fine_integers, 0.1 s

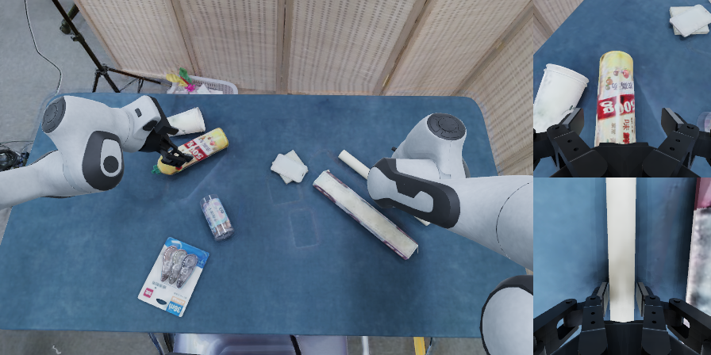R 580 -328 24, 0 -1 -100, -78 63 0, 32. L 625 237 113, 30 -44 -85, -82 -57 1, 85. Camera 242 -17 877, 37 3 -93, 8 -100 0
58043,-32785,2421,13531,-28280,75,3231,62545,23739,11261,24740,-12954,7049,8491

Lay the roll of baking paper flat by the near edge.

58091,-32799,2411,13540,-28295,85,22,62564,23768,11269,24739,-12965,7052,8493
